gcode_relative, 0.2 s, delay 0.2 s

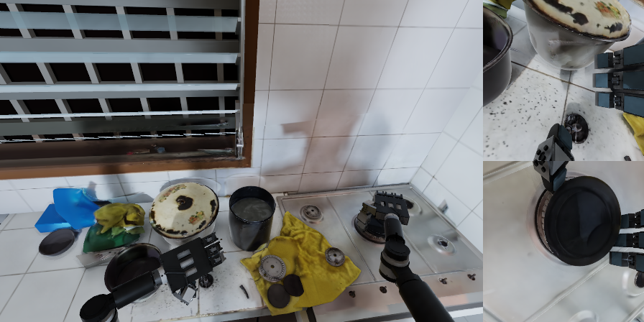R 644 -543 39, -17 2 -98, -43 90 9, 98, tips -108 -42 144, -153 -163 131, -126 -184 132, -95 -196 128. L 418 138 68, 33 30 -89, 91 -36 22, 67, tips -110 58 136, -127 135 137, -100 152 137, -75 171 129. Base. Camera 39 2 823, 79 0 -61, 1 -100 1

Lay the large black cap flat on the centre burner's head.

T1 G91 G1 X-1.6 Y1.8 Z0.0 A0.1 B0.0 C0.1 S96.6
T2 G91 G1 X0.0 Y0.0 Z0.0 A0.0 B0.0 C0.0 S65.6
